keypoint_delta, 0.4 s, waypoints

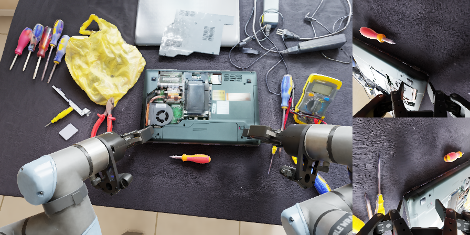R 183 669 156, -53 80 28, -80 -58 14, 67. L -121 666 168, 46 75 47, -84 54 -4, 51. Camera 702, -4 95 30, 100 4 0

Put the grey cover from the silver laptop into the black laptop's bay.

R512465501504504498497499501 L487466501496503498507495499
